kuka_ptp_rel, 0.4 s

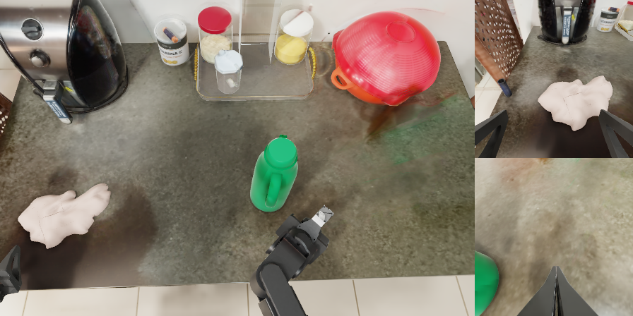R joints -27 37 35 -83 -54 -68 28, 506 -450 55, 57 -55 -61, -71 -70 -4, 0. L joints -2 -6 2 114 6 1 -43, 443 238 134, 93 1 -36, 1 -100 1, 99. Camera 304 -241 839, 44 -4 -90, -3 -100 3

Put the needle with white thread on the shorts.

R: PTP_REL {A1 0.10, A2 0.04, A3 -0.02, A4 -0.20, A5 0.09, A6 -0.09, A7 0.04}
R: GRIP(0.0)
